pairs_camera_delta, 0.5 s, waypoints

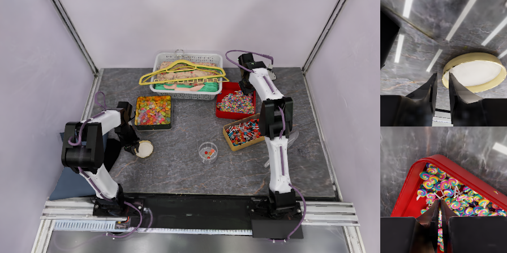R 273 -168 1158, 35 13 93, 37 89 -27, 2. L -251 108 1070, 4 50 86, 91 -38 18, 15. Camera 989, -4 -50 -87

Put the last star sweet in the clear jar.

R: position x=-22 y=+13 z=-89 rotation rx=+1.3 ry=-2.8 rz=-4.3 grip=-2 | L: grip=-1
